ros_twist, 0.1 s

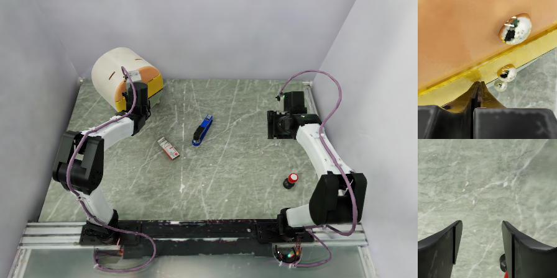R 332 -294 138, 56 1 -83, 2 -100 0, 48. L 491 251 145, 88 29 -37, 31 -95 -2, 0. Camera -186 4 948, 52 -4 -85, -2 -100 4

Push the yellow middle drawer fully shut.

right_twist: {linear: {x: 0.000, y: 0.000, z: 0.000}, angular: {x: 0.00, y: 0.00, z: 0.00}}
right_gripper: {position: 0.048}
left_twist: {linear: {x: -0.006, y: 0.003, z: -0.002}, angular: {x: -0.01, y: 0.06, z: 0.01}}
left_gripper: {position: 0.000}
